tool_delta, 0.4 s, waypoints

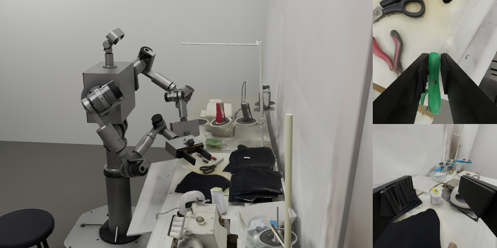R 60 698 1485, 59 14 -80, -80 -3 -60, 72. L 6 824 1832, 11 95 -29, -93 0 -36, 18. Camera 884, 0 34 94, 100 0 0

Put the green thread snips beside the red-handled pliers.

R500500500500500500499 L494499516500499500482
